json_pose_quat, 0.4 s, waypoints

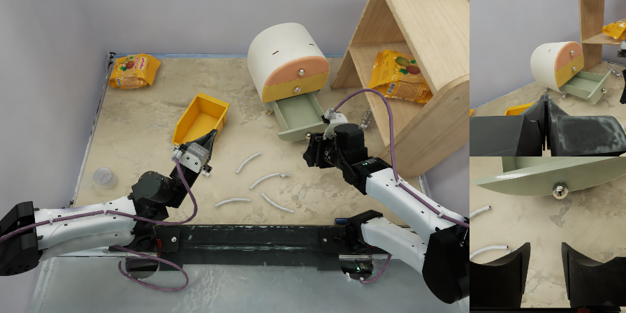R 254 -202 80, 71 28 -65, 20 -96 -19, 44. L 207 94 274, 81 -51 30, -47 -86 -20, 0. Camera -168 31 879, 46 1 -89, 1 -100 -1
{"right": {"position": [0.254, -0.202, 0.080], "rotation": [0.128, -0.908, -0.054, -0.396], "gripper": 0.044}, "left": {"position": [0.207, 0.094, 0.274], "rotation": [0.144, 0.549, -0.224, 0.792], "gripper": 0.000}}

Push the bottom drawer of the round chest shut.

{"right": {"position": [0.288, -0.207, 0.084], "rotation": [0.090, -0.838, -0.101, -0.529]}, "left": {"position": [0.210, 0.116, 0.237], "rotation": [0.041, 0.584, -0.351, 0.731], "gripper": 0.015}}
